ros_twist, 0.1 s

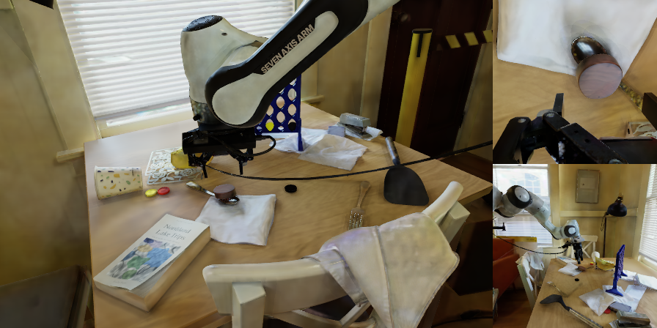R 682 322 77, 18 -16 -97, 65 76 0, 80. Camera 161 717 451, 65 -59 -48, -70 -71 -7

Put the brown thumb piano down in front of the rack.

twist: {linear: {x: 0.002, y: -0.001, z: -0.032}, angular: {x: 0.00, y: 0.00, z: 0.00}}
gripper: {position: 0.080}
